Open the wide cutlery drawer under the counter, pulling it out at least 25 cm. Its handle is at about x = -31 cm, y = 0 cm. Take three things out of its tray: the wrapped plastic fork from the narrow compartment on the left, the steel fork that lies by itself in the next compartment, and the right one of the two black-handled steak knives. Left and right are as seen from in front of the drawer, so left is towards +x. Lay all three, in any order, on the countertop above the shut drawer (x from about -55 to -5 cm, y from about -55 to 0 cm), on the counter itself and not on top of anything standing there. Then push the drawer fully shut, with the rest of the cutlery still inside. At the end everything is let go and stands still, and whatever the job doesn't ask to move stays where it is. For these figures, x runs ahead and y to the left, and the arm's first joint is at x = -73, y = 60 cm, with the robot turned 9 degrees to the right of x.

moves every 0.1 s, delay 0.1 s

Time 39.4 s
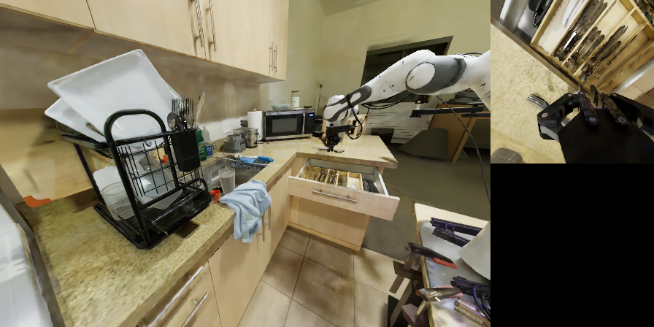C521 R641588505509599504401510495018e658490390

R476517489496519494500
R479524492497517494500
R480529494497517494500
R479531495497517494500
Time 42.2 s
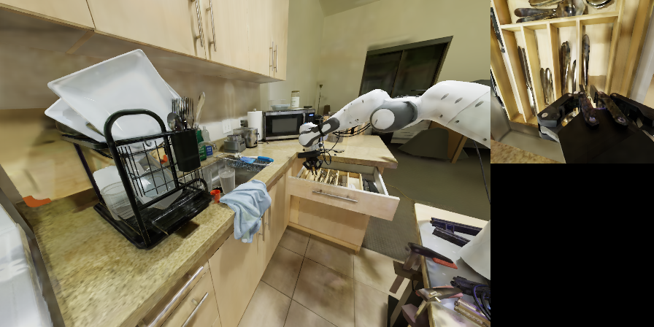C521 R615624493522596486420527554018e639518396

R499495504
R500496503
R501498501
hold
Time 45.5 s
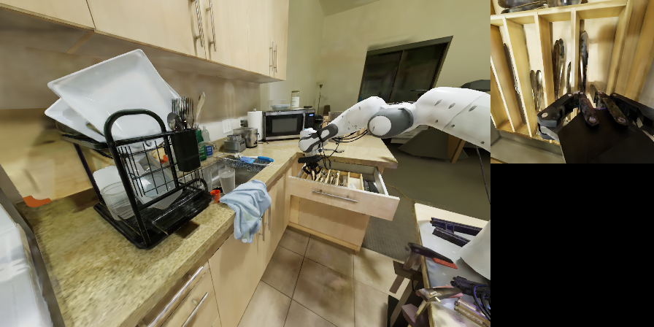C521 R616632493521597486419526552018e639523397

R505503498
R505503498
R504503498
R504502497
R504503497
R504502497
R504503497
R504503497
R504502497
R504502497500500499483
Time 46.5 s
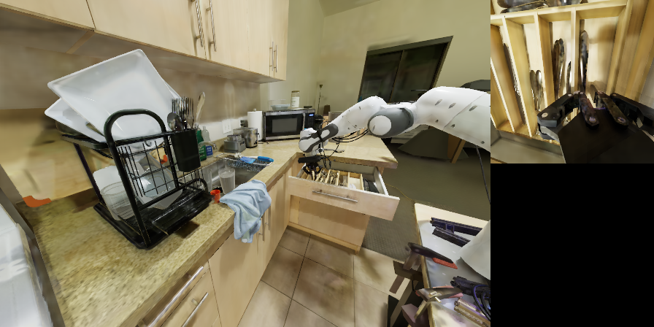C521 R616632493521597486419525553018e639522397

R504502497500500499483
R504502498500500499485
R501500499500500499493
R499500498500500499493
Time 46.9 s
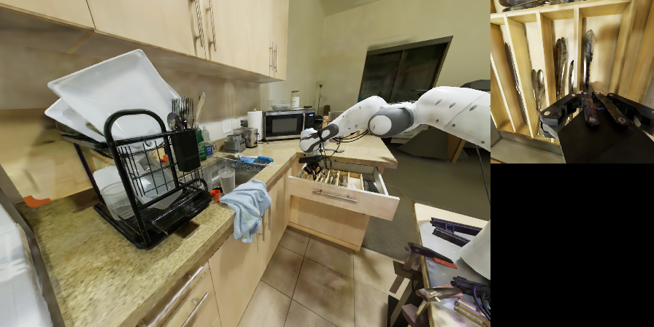C521 R618633493521597485419526553007e640522397

R499500498500500499493
R499500498
R499500498
R499500498
R499500498
R499488498
R499476498
R500459497
R501443497
R504426494
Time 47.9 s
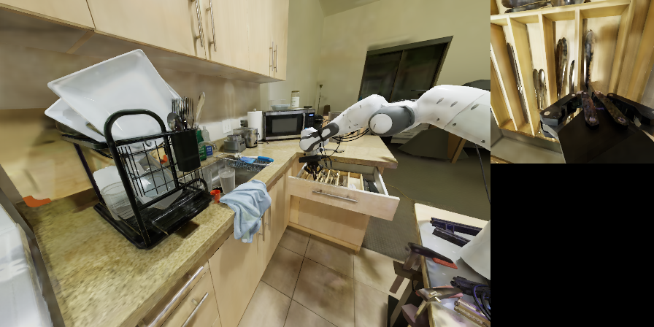C521 R618629493521597486419526553007e640518396

R506416490
R507411487
R507410485
R513415486500499500493
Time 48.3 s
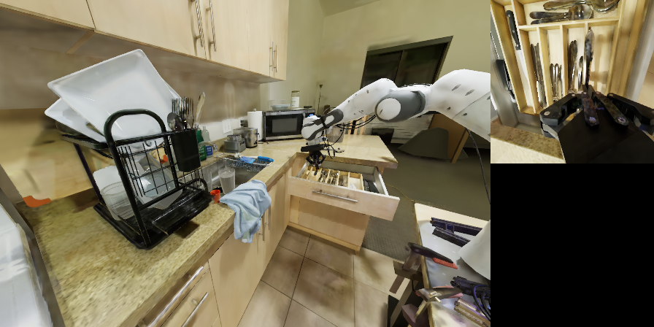C521 R620607492521597486420526554007e641505393

R519420489500498501493
R530442497501498502493
R538462504501499503493
R541479509501499504493
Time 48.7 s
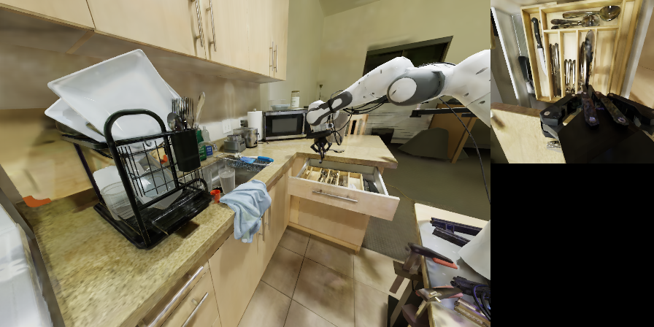C521 R628590491521597487419525554007e645494388

R542489514502499505493
R539492519504499506493
R536492521505499506493
R534490522505499507493
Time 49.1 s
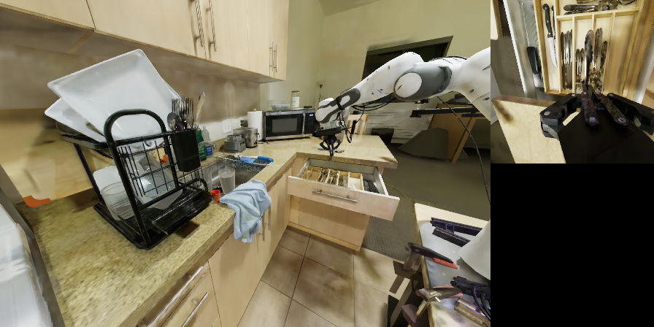C521 R644590495519597487419523554007e651492389

R533488522505499507493
R532488523505499507493
R533488524505499507493
R533489525505499507493
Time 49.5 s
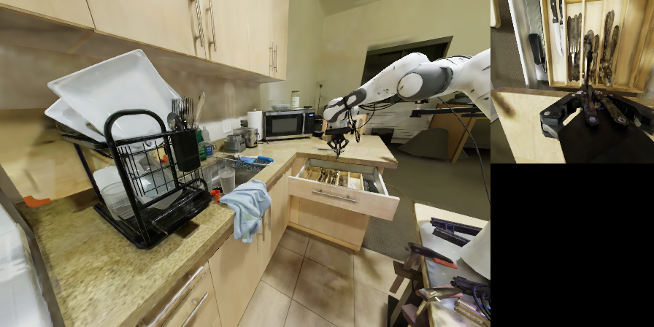C521 R658590499515598489418519554007e657491390

R533489527506498507493
R533490529506498507493
R534490531506498507493
R533491533506499507493
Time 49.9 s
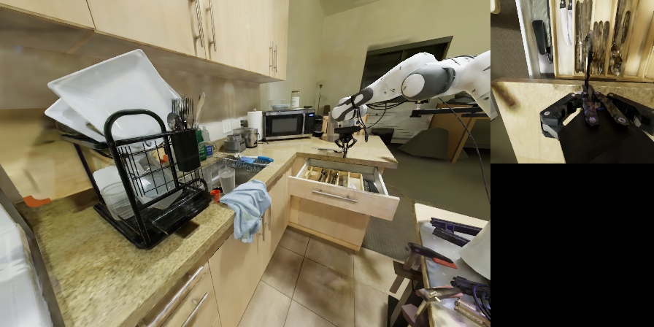C521 R671590502511599491417514555007e663492392

R534492536506499506493
R535493537506499506493
R534493538506498506493
R531496537506498506493
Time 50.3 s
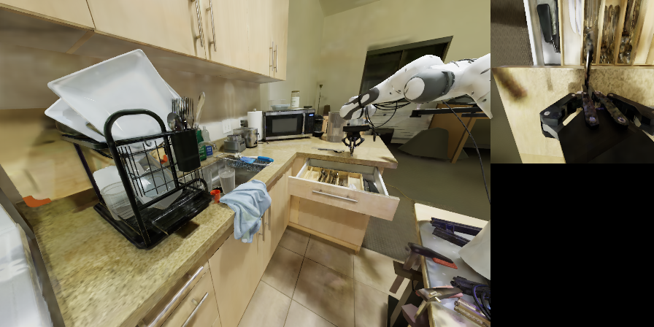C521 R685590507507600494417509555007e669495394

R526497535505498506493
R519498531505498505493
R513497528504499505493
R506495524503499504493
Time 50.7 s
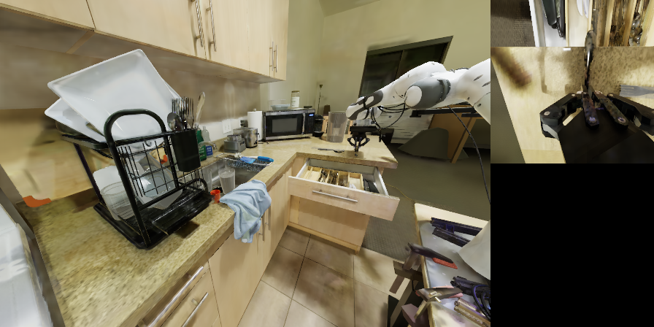C521 R695592512504600497417505555007e674500397

R500496521503498504493
R496497519502498504493
R494499517502498504493
R495499516502499504493
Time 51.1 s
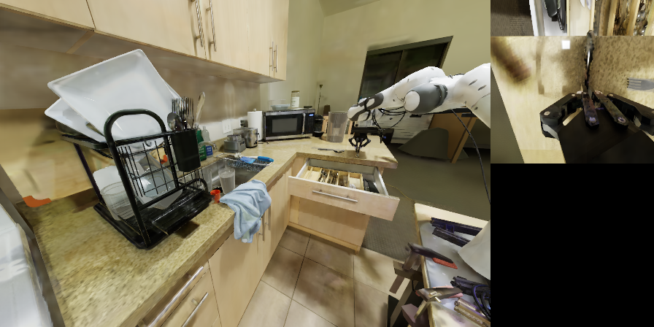C521 R697594514503600498417504555007e676504398

R495499516502499503493
R496498516502499503493
R495497516502499503493
R494494515502499503493
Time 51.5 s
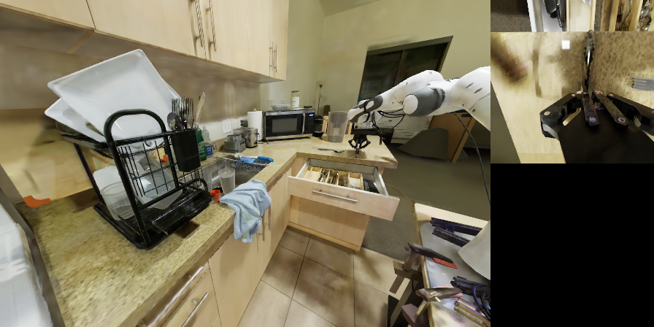C521 R698596515503600498417504555007e676507399

R494494513502499503493
R493494512502499504493
R493494511501499504493
R493494511501498504493
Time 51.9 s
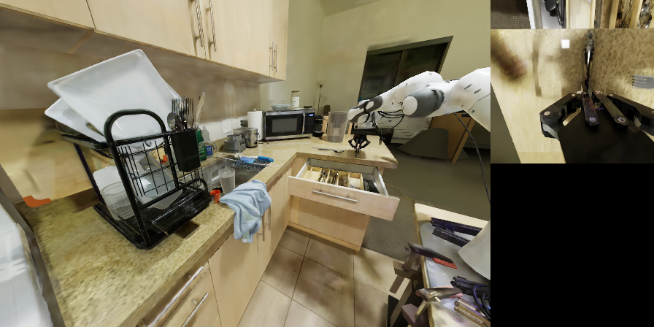C521 R698596515503600499417503555007e677508400

R492494511501498503493
R493495511502499503493
R493494511502499502493
R494494510
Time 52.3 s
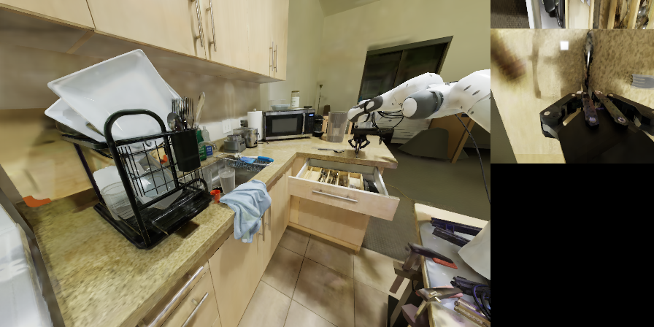C521 R698596516500600498416502555007e677510400

R495494509
R497494507
R499494505
R501494503
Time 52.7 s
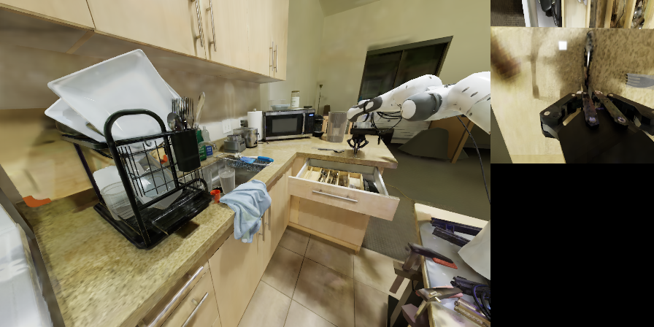C521 R696596517500600499416500554007e678511401

R501494502
R502494502
R502495502
R502495501
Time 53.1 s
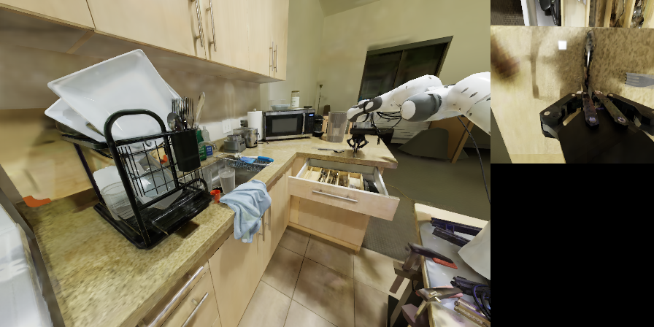C521 R696596518500600499416500554007e678512401

R502496501
R502497500
R501498499
R501498499
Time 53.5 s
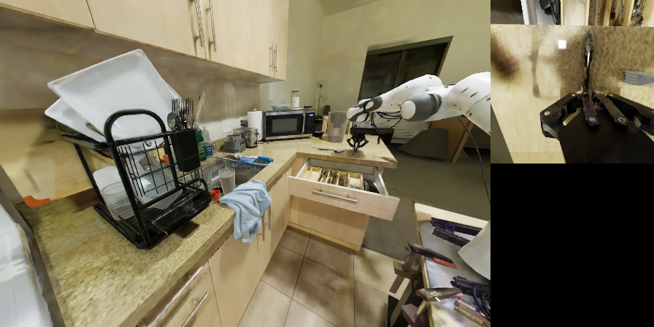C521 R696595518500600500416500554007e678511401

hold
hold
hold
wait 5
R499501498
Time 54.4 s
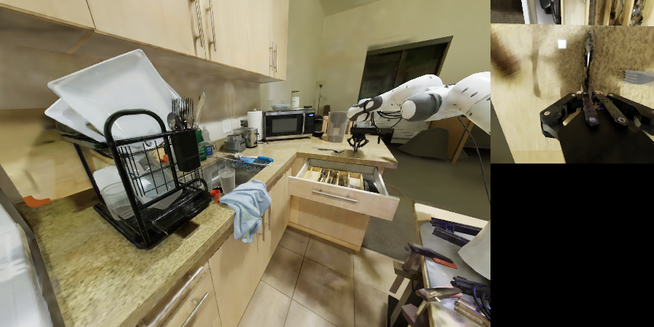C521 R697595519500600500416500554007e678511401

R499501498
R499501498500500500523
R499501498500500500523
R499501498500500500522
R499501499500500500513
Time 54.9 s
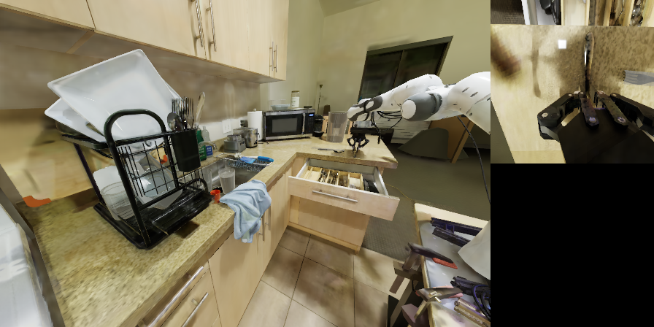C521 R697595518500600499416500554025e678511401

R500501500500500500505
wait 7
R499487499
R497474497500498500500
R489473484500492502500
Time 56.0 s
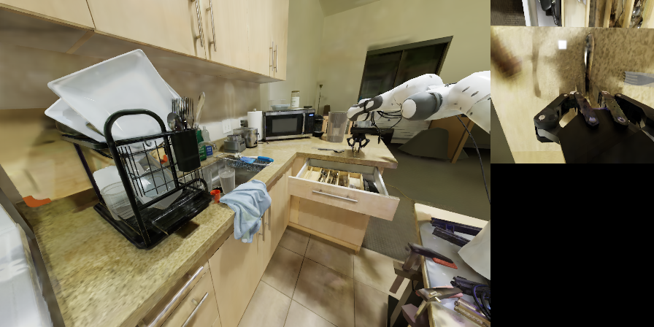C521 R697593518500600500416500554030e677508400

R481476470498486505500
R482485467497487505500
R477493461498484507488
R474498458498482508488
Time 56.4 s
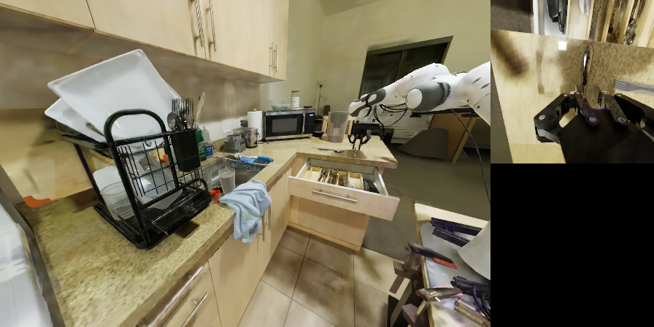C521 R693587512497600498410498543028e676500396

R476500463498485507490
R474499460498484508488
R472498458499482509489
R476498465499484508491
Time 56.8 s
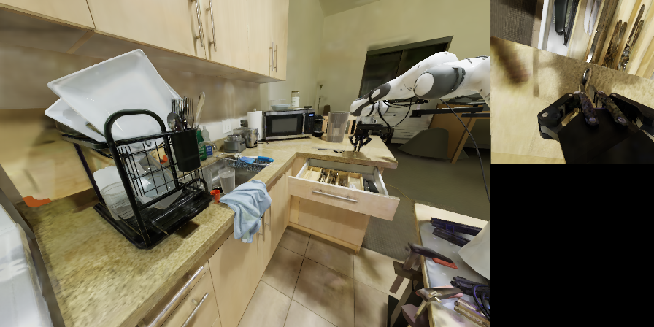C521 R687588502492600495404494528007e675490391

R475497462499483508500
R474496461500482509500
R478497468500485508500
R478498466500484508493
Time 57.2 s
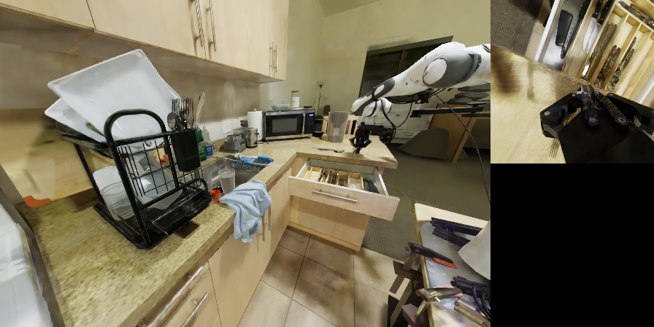C521 R680589492487599490401488511007e675483386

R477500464500482509493
R480500470500485508493
R478503468500484508500
R477505467501483508500
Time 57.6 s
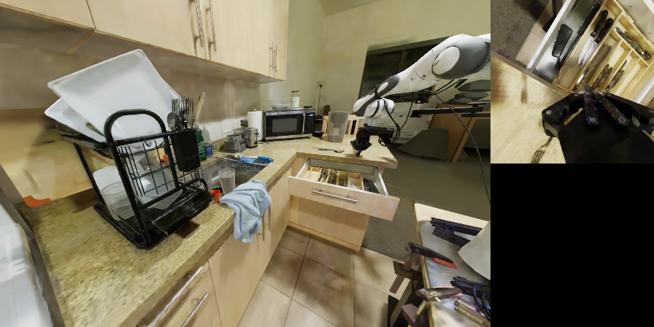C521 R675590482482597486402482495000e675478381

R479505472501485508500
R478508471501485508500
R478511469501484508500
R480510473501485507500
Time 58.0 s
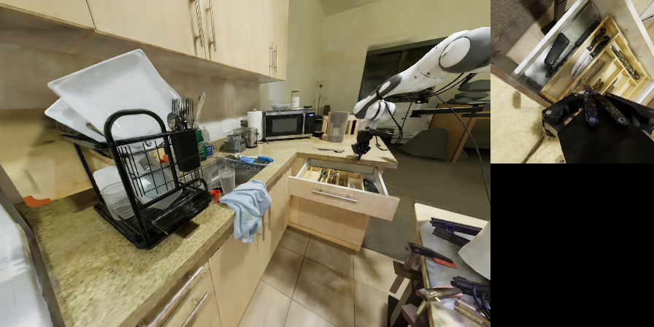C521 R669594472479596481405475479000e674475378

R479512471501484508500
R478513471501483508500
R480512474501485508500
R479513473501485508500
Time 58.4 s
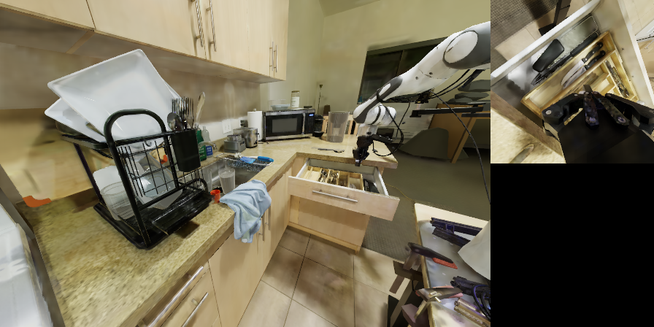C521 R663600462477594475412469464000e674474376

R478513472501484508500
R480511476501485508500
R479512475501484508500
R478513474501484508500
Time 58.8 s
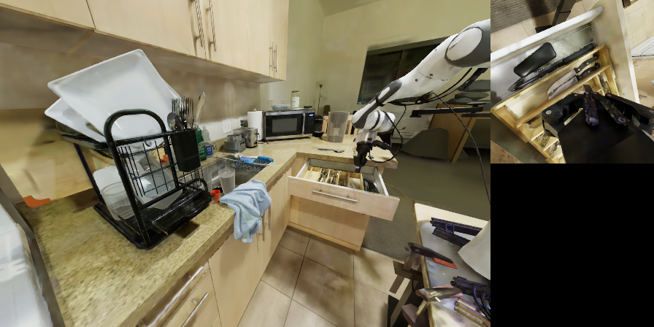C521 R657606452475592470421463451000e673473376

R480511477501485508500
R478512475501485508500
R477513474501484508500
R479512478501485508500
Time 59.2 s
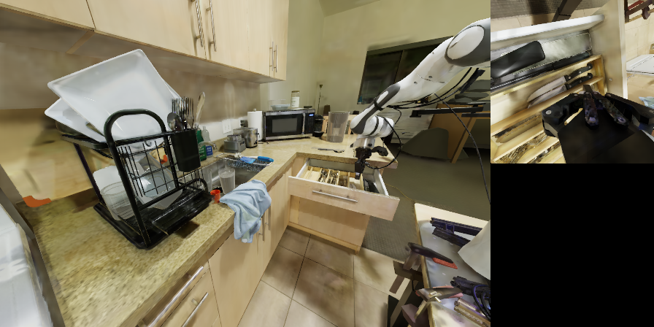C521 R651611442475590464433457440000e672473375

R480511480501486508500
R482510484502488507500
R484509488502489506500
R485508491502491506500
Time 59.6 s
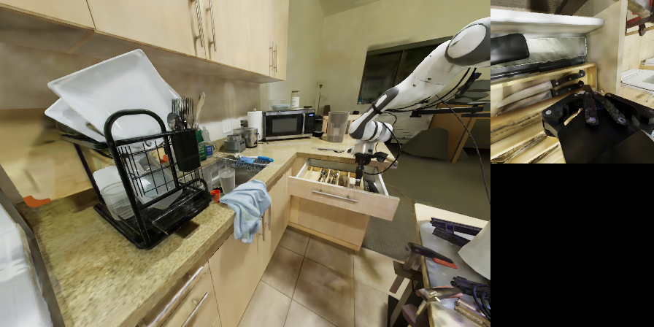C521 R647616433476588459444453432000e672473375

R487505496502493505500
R489504499502494504500
R490503502502495504500
R490503503501496504500
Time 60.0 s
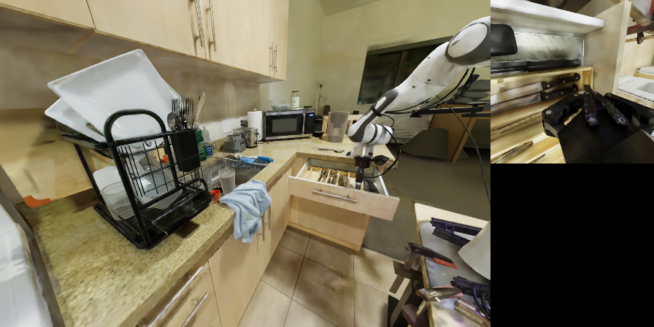C521 R645618429476587457451451428000e671473375

R490504503501496503500
R490504504501496503500
R490505503501496503500
R491504506502497503500
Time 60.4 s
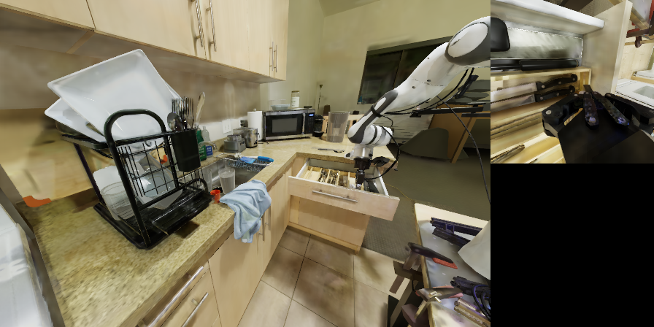C521 R643618426476586456454450427000e671473376

R492503508502498502500
R493502510
R494501511
R494501512
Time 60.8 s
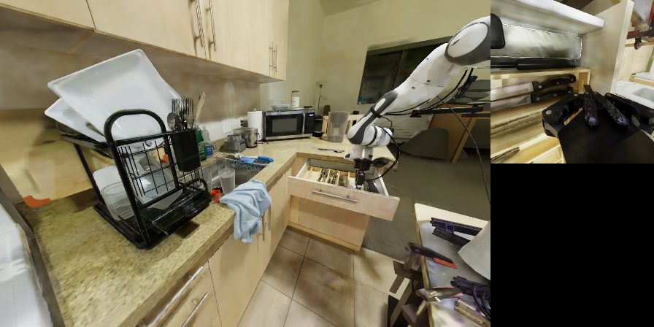C521 R643619425476586455456449426000e671473376

R494501512
R495501510
R496501509
R498501507
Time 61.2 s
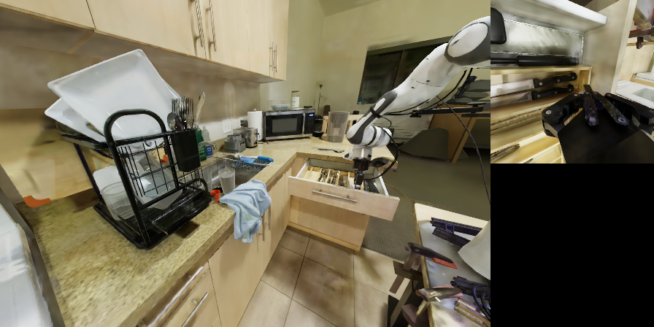C521 R642619427476587457456451425000e671473376

R499501505
R500500503
hold
hold
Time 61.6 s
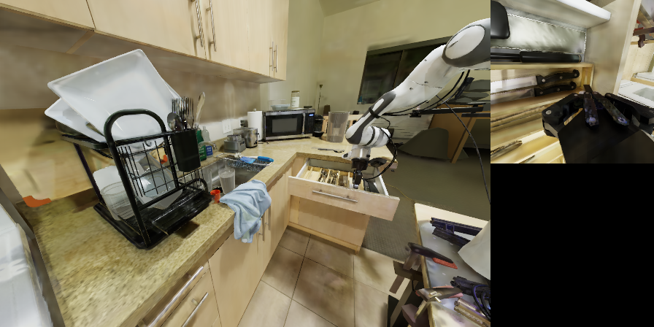C521 R641620429476587457457451425000e671474377

R500498498
R500498498
R500498498
R500498497
